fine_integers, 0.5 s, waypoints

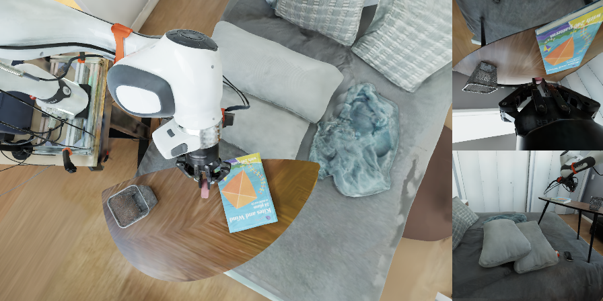R 687 -366 120, -2 -62 -79, 99 -13 8, 20. Camera 742 -342 622, 0 13 -99, 100 2 0
68701,-36643,12044,19670,16787,-5991,1986

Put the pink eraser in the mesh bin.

53160,-41369,18205,22499,19044,-2522,36
